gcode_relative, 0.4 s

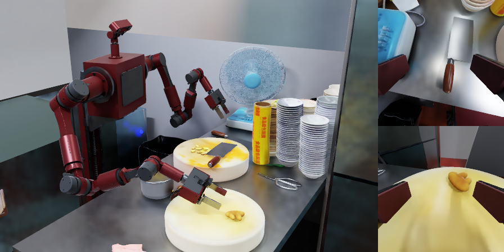R 698 -486 110, 92 6 -39, 5 -100 -2, 92. L 471 414 141, 57 -2 -82, -4 -100 0, 92. Camera 1026 -1741 874, -32 88 -34, 94 34 0

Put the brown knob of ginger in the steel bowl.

T1 G91 G1 X38.9 Y-37.5 Z14.2 A-1.1 B0.5 C-2.2 S91.1
T2 G91 G1 X0.0 Y0.0 Z0.0 A0.0 B0.0 C0.0 S91.2
